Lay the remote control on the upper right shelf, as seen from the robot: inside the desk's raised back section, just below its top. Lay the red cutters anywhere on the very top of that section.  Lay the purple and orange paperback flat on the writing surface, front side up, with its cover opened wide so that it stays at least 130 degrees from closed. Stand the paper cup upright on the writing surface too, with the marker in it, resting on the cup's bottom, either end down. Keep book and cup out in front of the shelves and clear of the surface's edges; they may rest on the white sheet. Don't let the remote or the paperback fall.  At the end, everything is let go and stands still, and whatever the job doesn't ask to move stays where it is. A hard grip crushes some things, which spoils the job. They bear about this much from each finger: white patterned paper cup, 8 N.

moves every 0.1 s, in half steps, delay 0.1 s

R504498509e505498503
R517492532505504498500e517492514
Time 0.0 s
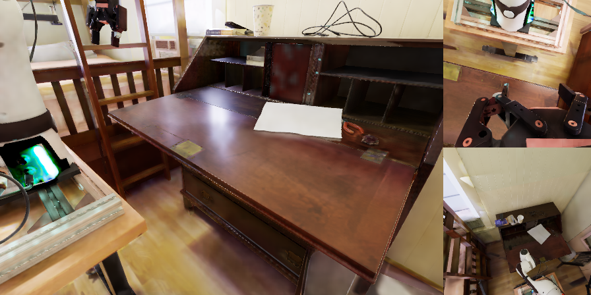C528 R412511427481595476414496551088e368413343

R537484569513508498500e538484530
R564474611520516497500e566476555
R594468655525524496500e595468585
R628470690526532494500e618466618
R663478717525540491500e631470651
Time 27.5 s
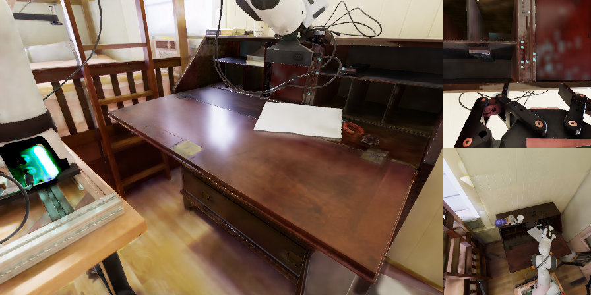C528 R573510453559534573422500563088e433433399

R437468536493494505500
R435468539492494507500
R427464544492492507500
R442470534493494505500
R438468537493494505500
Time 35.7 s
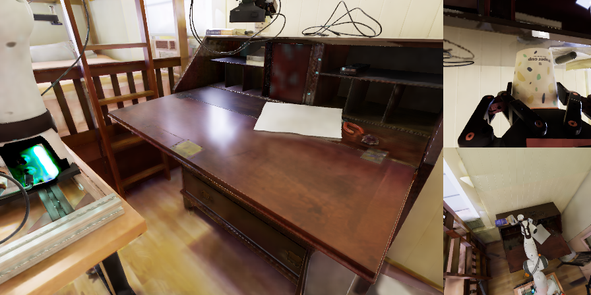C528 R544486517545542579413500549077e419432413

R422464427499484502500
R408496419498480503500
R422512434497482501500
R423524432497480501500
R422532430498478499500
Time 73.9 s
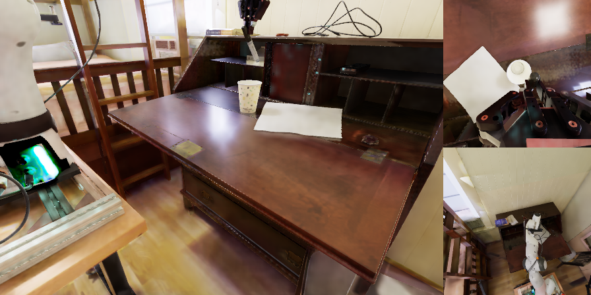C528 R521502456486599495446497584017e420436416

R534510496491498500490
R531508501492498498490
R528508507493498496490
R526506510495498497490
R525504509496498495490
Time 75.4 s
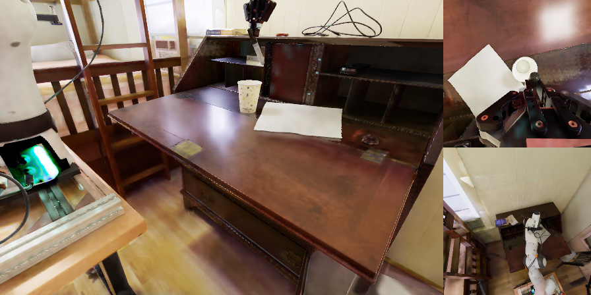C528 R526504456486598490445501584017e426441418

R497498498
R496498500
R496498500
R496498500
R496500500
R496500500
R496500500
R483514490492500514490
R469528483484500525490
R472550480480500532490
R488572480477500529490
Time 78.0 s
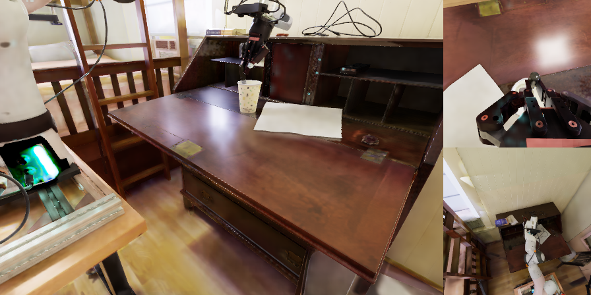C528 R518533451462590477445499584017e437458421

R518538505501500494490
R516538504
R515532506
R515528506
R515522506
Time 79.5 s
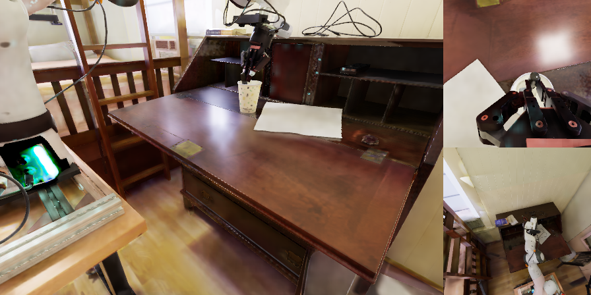C528 R520539452464591477446500584017e437460422

hold
hold
hold
hold
hold
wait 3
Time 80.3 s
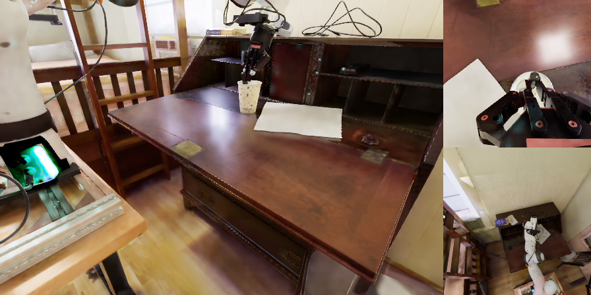C528 R521539452465591477446500584017e437460422

hold
R498500499500498500525
R497500498500498500525
R497500498500498500525
R497500498500498500516
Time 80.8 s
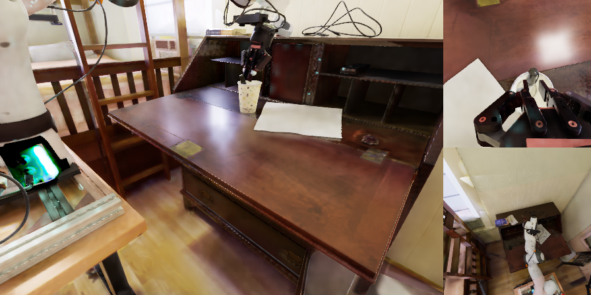C528 R521539452465591477446500584030e437460422

R497500498500498500508
hold
hold
hold
hold
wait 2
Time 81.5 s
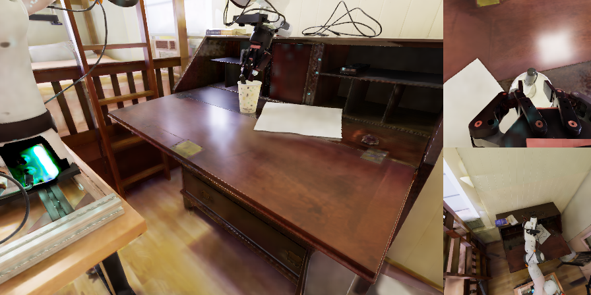C528 R521539452465591477446500584042e437460422

R500498496
R505452498507500488500
R508406502514500478500
R504374530522500469500
R492360555529498464500
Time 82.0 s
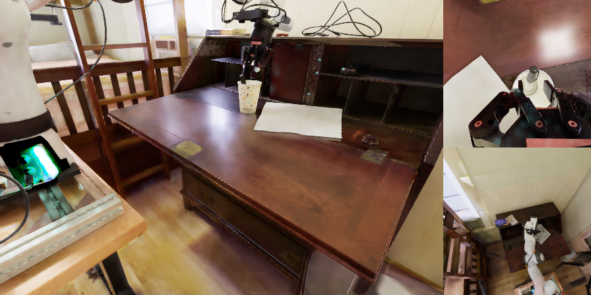C528 R523534452471593479445502584042e433456422

R483386575529496468500
R478422581525496475500
R481452583523496479500
R491480554515500485500
R495480554513502484500
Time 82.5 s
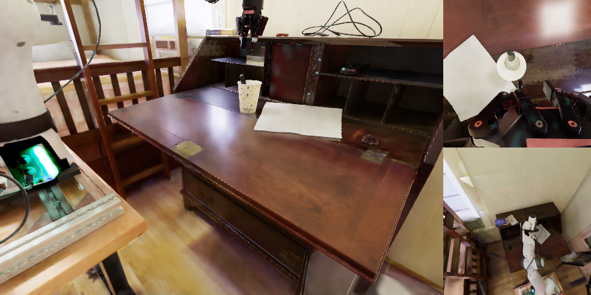C528 R522514467490599494441499581042e420441421

R498472561516502484500
R498462577518502480500
R496466562515504485500
R494464568518504485500
R496462573520504484500
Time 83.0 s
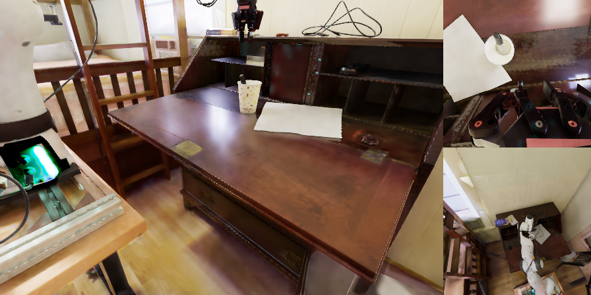C528 R522510479501600501437500578042e414438421

R497458583521504482500
R494466565518504487500
R493464570520504488500
R497462576522504485500
R498458586525502484500
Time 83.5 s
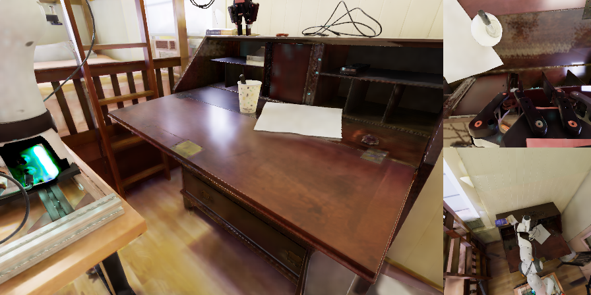C528 R522503491513599510435501576042e410436422

R494468568520504488500
R493466570520504488500
R497462576521502487500
R497456588525502484500
R495466571520502488500
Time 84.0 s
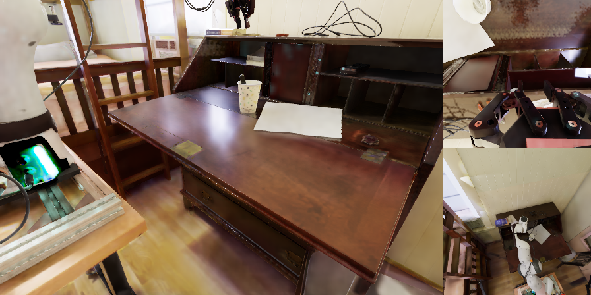C528 R522497504523595520433501574042e407436422

R495464575522502489500
R498460581523502488500
R500454591525500484500
R499464575520502488500
R499464580520502488500
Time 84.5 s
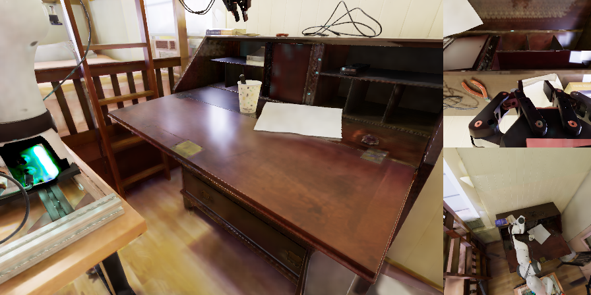C528 R521490516532590530431501572042e404436424

R503462586521502487500
R506460592523502483500
R506470579518502487500
R508476573517502489500
R511478566515502490500
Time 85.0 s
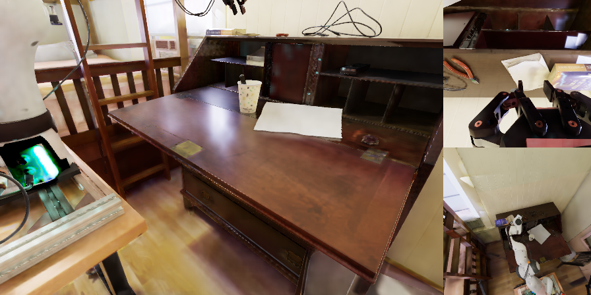C528 R519484528539583539428501570042e403437425

R513480562515504490500
R514482558514504492500
R512486552515504494500
R513488546514504496500
R513488542512504495500
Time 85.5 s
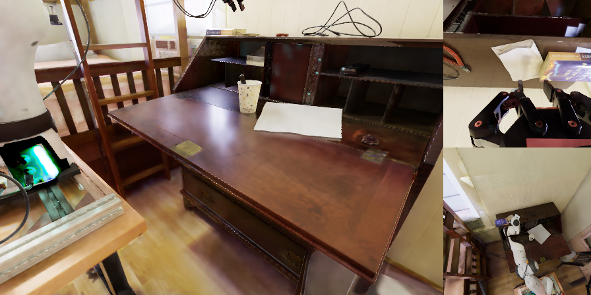C528 R519480536544579543428502569042e403439427

R515488538512504495500
R515490538511504497500
R514490537513504498500
R514492533512504500500
R514496528512504500500
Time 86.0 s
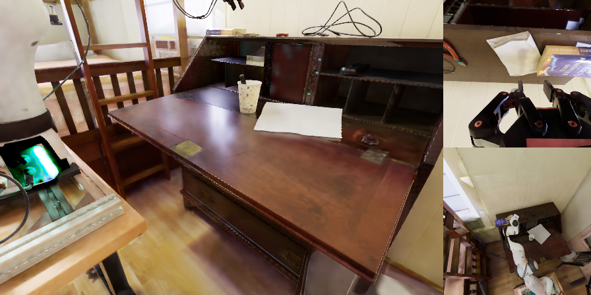C528 R519478539546576546427503568042e403441428

R514498524509504500500
R515498522509504500500
R514498519508504502500
R514498519508504502500
R514500517506504501500
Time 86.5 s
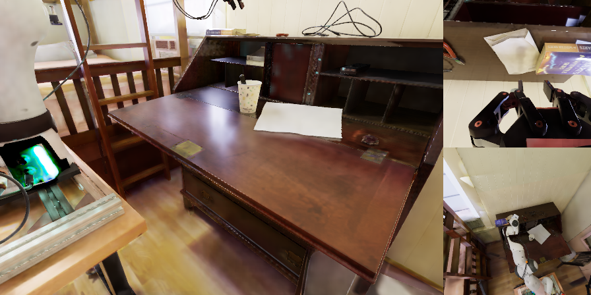C528 R519478541546575547427502569042e403441428

R509500512
R504500509
R501498507
R499496502
R498496499
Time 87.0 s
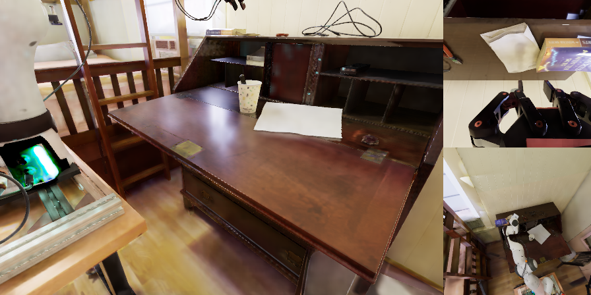C528 R521478543547574548428500570042e405444430

R497498496
R498498495
R498500495
R498500495
R497500496
R497500496
R497500496
R508524511500500500460
R518548526500500500460
R526566540500500500461
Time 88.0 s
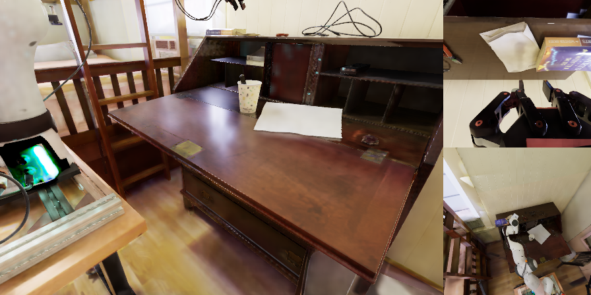C528 R521479543547574548428500570035e406445430

R536578550501500498471
R543584558499500497480
R542580560500500496489
R530576553
R516568545
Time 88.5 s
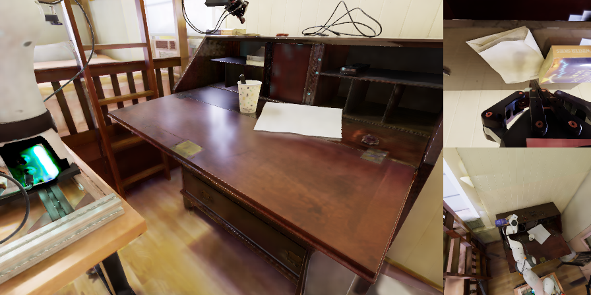C528 R526493549546575547428499570001e413454433

R506550535
R491526536
R484508537
R482498536
R486498529
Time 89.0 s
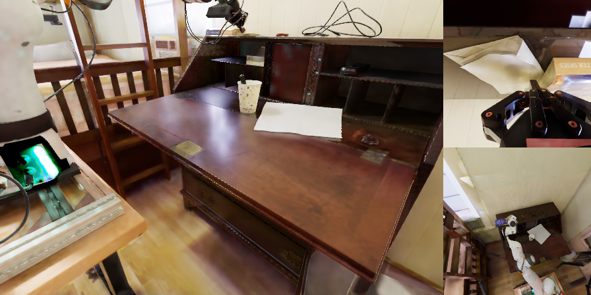C528 R525501554546575548428500570001e416461436

R486502524
R487504523
R485504524
R481504526
R481506526
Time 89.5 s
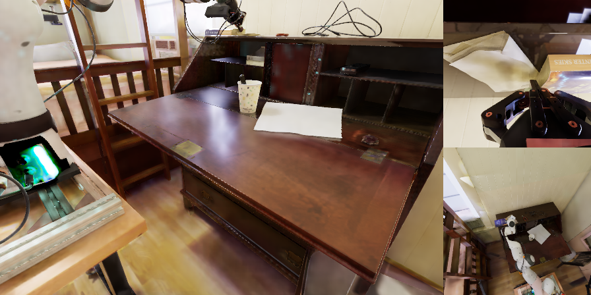C528 R524500556546574549428499570001e416463436

R483508523
R486508517
R489508512
R490508510
R492506510
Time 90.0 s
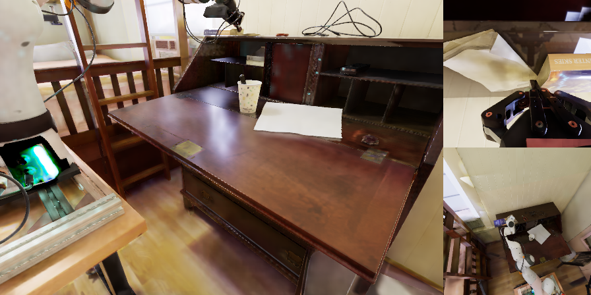C528 R522500558546574549428498569001e416464436

R492506510
R493506508
R496506503
R498504499
hold
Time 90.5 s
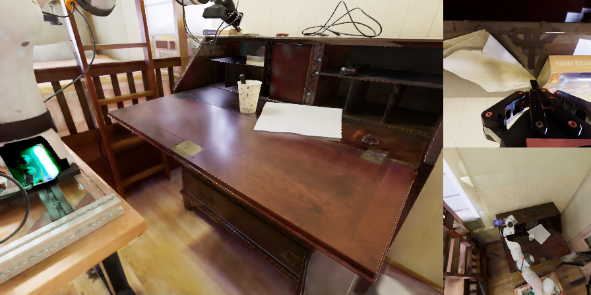C528 R521501560547574549428500569001e416465437

R502498497
R502498497
R502498497
R502498497
R502498497
R502498497
R502498497
hold
R493456476500500500540
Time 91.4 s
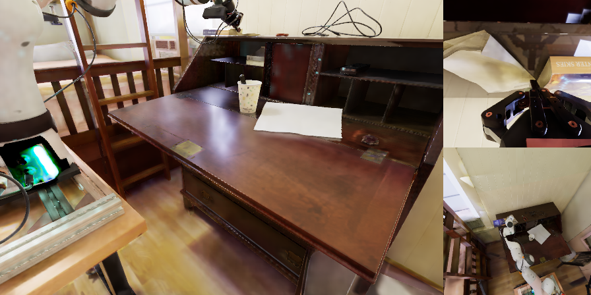C528 R521501560547574548428500570001e416465437

R484416455500500500540
R464408437501500503540
R442418424500498504540
R425444417499496506540
R432478433499494506533
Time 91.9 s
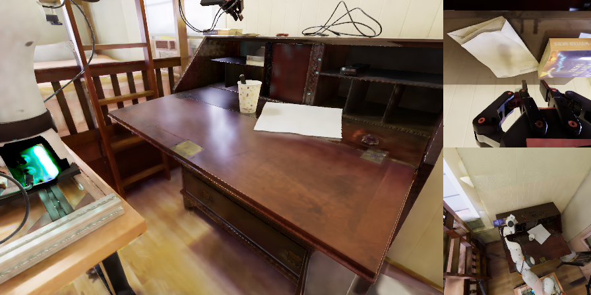C528 R520487554549573547430501571034e410455435

R429498431498494503524
R427506425498494503516
R423506421497494501507
R429508431499494502500
R429508433499492502500
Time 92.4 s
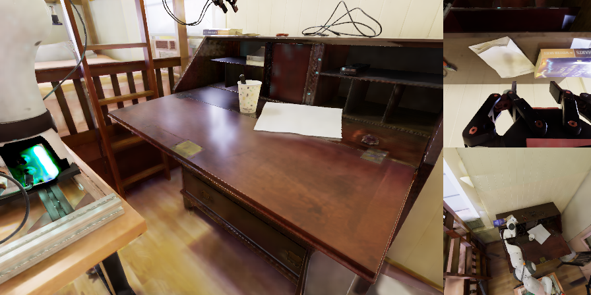C528 R510481544549574547431501572062e396440429

R437510440501492503500
R444512444499492502500
R449512451499492502500
R454512459499492502500
R459512466499492502500
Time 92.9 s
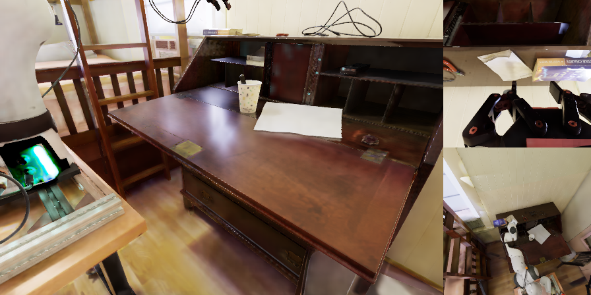C528 R503480536549574547431501572062e389431422

R462514470499492502500
R464514473500492500500
R466512474500494500500
R468512475502494501500
R470514479502494501500
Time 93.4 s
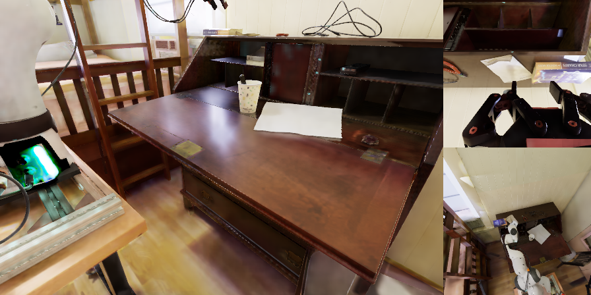C528 R499479532548574546430501571062e386428418

R475514484502494501500
R479516488502494501500
R480516491
R482516492
R482514492
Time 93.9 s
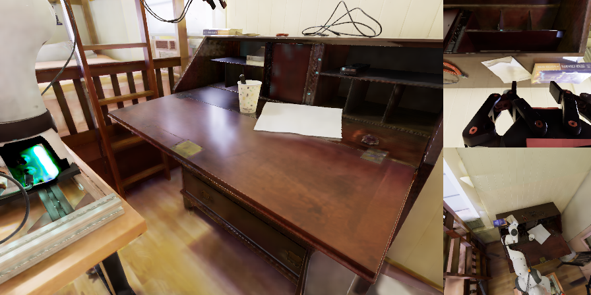C528 R498479531548574547430500571062e385426416

R483514493
R489508496
R495504497
hold
hold
